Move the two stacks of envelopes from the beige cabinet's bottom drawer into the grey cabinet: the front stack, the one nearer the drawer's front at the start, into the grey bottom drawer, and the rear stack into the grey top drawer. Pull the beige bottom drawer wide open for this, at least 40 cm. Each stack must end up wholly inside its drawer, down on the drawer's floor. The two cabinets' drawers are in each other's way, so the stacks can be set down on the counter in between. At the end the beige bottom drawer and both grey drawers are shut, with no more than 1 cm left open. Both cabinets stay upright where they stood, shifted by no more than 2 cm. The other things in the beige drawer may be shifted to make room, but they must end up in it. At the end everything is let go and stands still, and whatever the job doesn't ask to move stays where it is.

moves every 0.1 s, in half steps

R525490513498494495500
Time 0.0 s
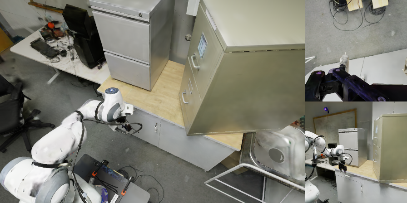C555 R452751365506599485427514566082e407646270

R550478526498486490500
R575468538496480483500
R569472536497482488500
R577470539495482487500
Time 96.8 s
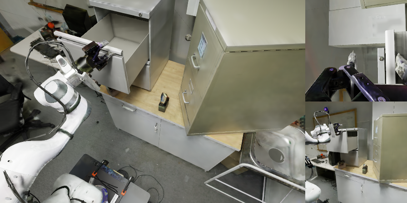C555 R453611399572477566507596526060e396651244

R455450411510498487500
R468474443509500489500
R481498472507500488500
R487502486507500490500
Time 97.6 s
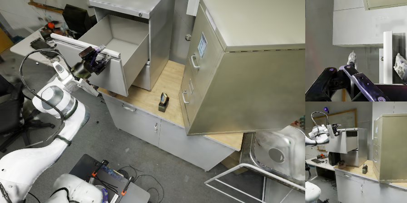C555 R451613394571474566510596527060e394653239

R476524466504500495500
R473522460504500495500
R473522462504498495500
R473524462
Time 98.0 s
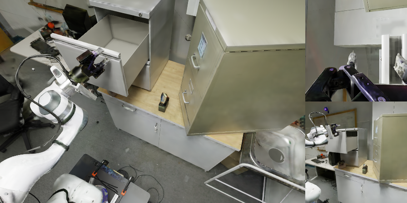C555 R450614389571473565511595528060e392655235

R473524467
R476524470
R476524475
R477524477
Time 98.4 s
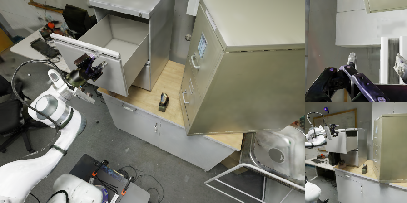C555 R448614386571472565512595529060e391657232

R477524477
R479522482
R482522486
R484520491
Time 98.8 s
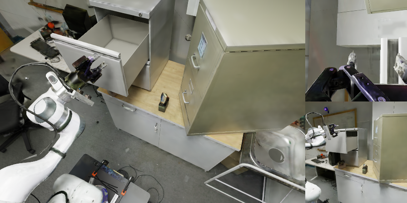C555 R447615383570471565512595529060e390659230

R484520496
R486520498
R486520498
R486518498
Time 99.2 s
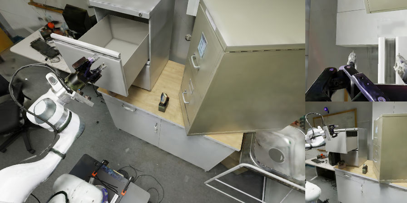C555 R446616383570471565512595529060e390659229

R488510497
R494504498
hold
R503498499
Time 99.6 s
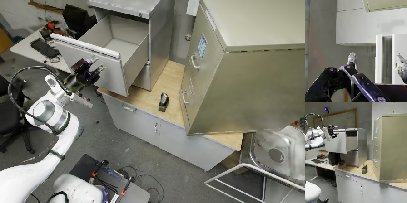C555 R445617383570471566511595530060e389660228

R504498502
R504498502
R503498503
hold
